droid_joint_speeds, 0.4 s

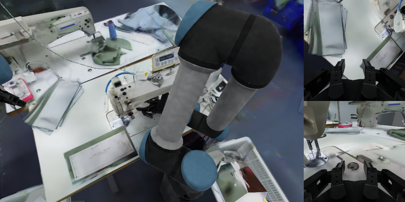R joints -239 -60 152 -139 -21 224, 420 -185 21, 67 70 -25, 72 -69 0, 41. L joints -181 -91 103 -103 -107 42, 482 255 290, 2 -30 -95, -69 -70 21, 38. Camera -28 -13 810, 47 -25 -85, -47 -88 0

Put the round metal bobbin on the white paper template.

[0.03, 0.02, 0.01, -0.09, 0.02, 0.07, 0.52, 0.00, 0.00, 0.00, 0.00, 0.00, 0.00, 0.55]
